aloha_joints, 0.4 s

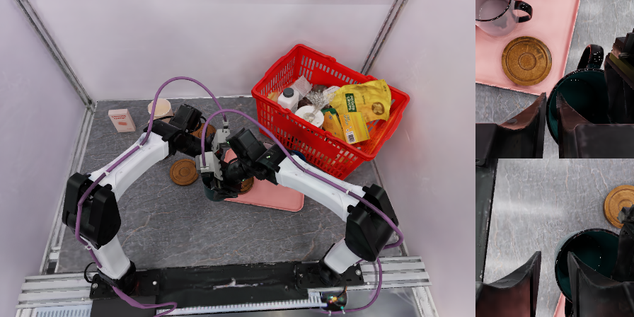R joints 44 90 73 -34 -39 -38, 216 30 191, -9 78 -61, 99 11 0, 30. L joints -30 103 86 -46 44 43, 302 12 178, -5 -76 -64, -99 -3 12, 10. Camera -138 -13 967, 51 -3 -86, -5 -100 1
[-0.527, 1.796, 1.503, -0.810, 0.764, 0.758, 0.12, 0.765, 1.578, 1.270, -0.590, -0.675, -0.670, 0.36]

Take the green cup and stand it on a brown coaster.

[-0.525, 1.797, 1.518, -0.807, 0.787, 0.752, 0.00, 0.727, 1.552, 1.291, -0.682, -0.677, -0.696, 0.36]
